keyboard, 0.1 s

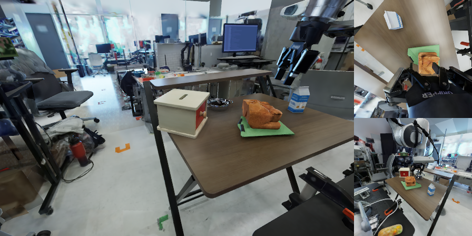R 351 117 485, -18 98 6, -20 3 -98, 68. Camera 268, -2 45 89, 100 4 0

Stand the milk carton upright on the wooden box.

> d10 w5 q1 l1 x1
